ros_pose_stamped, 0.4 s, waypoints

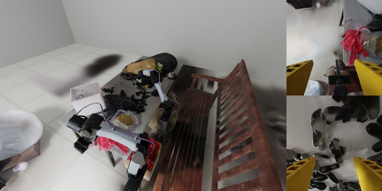R 404 -578 26, 7 -3 -100, -32 -95 0, 83. L 274 351 309, 44 -2 -90, -3 -100 1, 93. Camera -168 540 950, 35 -68 -64, -89 -45 0
right_pose: {position: {x: 0.4042, y: -0.5781, z: 0.0255}, orientation: {x: 0.986, y: -0.161, z: 0.039, w: 0.008}}
right_gripper: {position: 0.0832}
left_pose: {position: {x: 0.2742, y: 0.3507, z: 0.3089}, orientation: {x: 0.974, y: -0.014, z: 0.224, w: 0.007}}
left_gripper: {position: 0.0930}

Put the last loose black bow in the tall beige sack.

right_pose: {position: {x: 0.4102, y: -0.5818, z: 0.0153}, orientation: {x: 0.986, y: -0.160, z: 0.048, w: 0.017}}
right_gripper: {position: 0.0697}
left_pose: {position: {x: 0.2741, y: 0.3505, z: 0.3091}, orientation: {x: 0.974, y: -0.014, z: 0.225, w: 0.007}}
